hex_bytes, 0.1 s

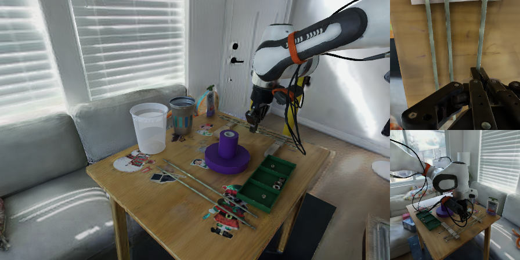R 218 389 722, -7 100 4, -68 -2 -74, 5. Camera 424, 1 48 88, 100 -2 0

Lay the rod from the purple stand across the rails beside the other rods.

8027FF8238057FE7F8FEC
